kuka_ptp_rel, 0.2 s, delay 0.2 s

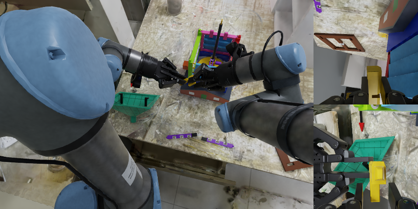R joints -61 -113 -128 3 131 45, 451 42 241, 2 76 -64, -6 -64 -76, 30. L joints -66 -107 -127 -69 36 -65, 469 89 218, 5 -86 -51, 97 16 -18, 15. Camera 91 7 885, 36 21 -91, 23 -96 -13

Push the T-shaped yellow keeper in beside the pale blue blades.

R: PTP_REL {A1 0.20, A2 -0.23, A3 0.06, A4 0.32, A5 -0.11, A6 0.22}
R: GRIP(29.3)
L: GRIP(0.0)
